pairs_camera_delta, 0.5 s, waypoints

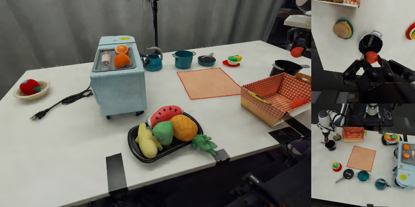R 685 -255 734, 22 68 70, -50 -54 67, 44. Camera 437, -3 -78 -63

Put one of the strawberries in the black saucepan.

position x=-6 y=+7 z=+10 rotation rx=-1.5 ry=-0.2 rz=+0.5 grip=-40
